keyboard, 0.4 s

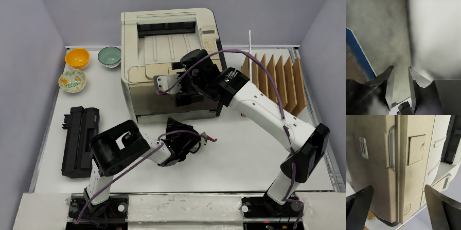R 59 683 526, -39 68 62, -8 -69 72, 80. L -3 925 492, 7 46 88, -6 89 -46, 22. Camera 958, 0 87 50, 100 0 0

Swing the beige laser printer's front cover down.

L> a63 r15 s41 k6 q12 l11 z17
